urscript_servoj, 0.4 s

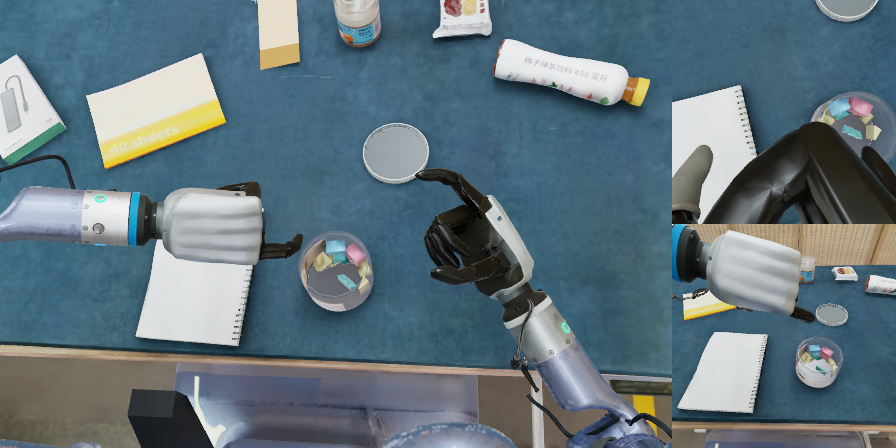R joints 6 -101 24 -52 -134 87 -239, 289 -200 236, -11 56 82, 98 18 1, 99, tips -18 74 135, -25 157 139, -29 81 83, -46 75 77, -61 73 66. L joints -95 -74 35 -102 89 73 -316, 322 10 160, 33 -9 -94, -29 -96 0, 99, tips 19 69 137, 31 154 142, 32 75 86, 43 76 68, 56 77 54. Camera 24 -208 847, 39 16 -91, 8 -99 -14
servoj([0.1075, -1.7712, 0.4120, -0.9021, -2.3345, 1.5223, -4.1754]) # right
rq_move(14) # right
set_thumb([-0.018, 0.074, 0.135]) # right
set_index([-0.025, 0.157, 0.139]) # right
set_middle([-0.029, 0.081, 0.083]) # right
set_ring([-0.046, 0.075, 0.077]) # right
set_little([-0.061, 0.073, 0.066]) # right
servoj([-1.6586, -1.2991, 0.6195, -1.7882, 1.5499, 1.2768, -5.5136]) # left
rq_move(15) # left
set_thumb([0.019, 0.069, 0.137]) # left
set_index([0.031, 0.154, 0.142]) # left
set_middle([0.032, 0.075, 0.086]) # left
set_ring([0.043, 0.076, 0.068]) # left
set_little([0.056, 0.077, 0.054]) # left

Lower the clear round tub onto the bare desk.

halt
